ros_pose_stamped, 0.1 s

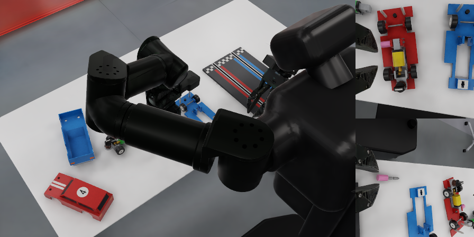R 327 -179 33, -1 68 -74, 100 1 0, 21. L 392 134 75, 2 -2 -100, -99 -14 -2, 25. Camera -280 566 1170, 51 -36 -78, -59 -81 -1
right_pose: {position: {x: 0.3270, y: -0.1787, z: 0.0330}, orientation: {x: -0.655, y: -0.662, z: -0.254, w: 0.259}}
right_gripper: {position: 0.0213}
left_pose: {position: {x: 0.3921, y: 0.1342, z: 0.0745}, orientation: {x: 0.755, y: -0.655, z: 0.015, w: 0.002}}
left_gripper: {position: 0.0248}

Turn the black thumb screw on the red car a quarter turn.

right_pose: {position: {x: 0.3269, y: -0.1787, z: 0.0330}, orientation: {x: -0.655, y: -0.662, z: -0.254, w: 0.259}}
right_gripper: {position: 0.0216}
left_pose: {position: {x: 0.3775, y: 0.1175, z: 0.0785}, orientation: {x: 0.761, y: -0.648, z: 0.015, w: 0.001}}
left_gripper: {position: 0.0239}
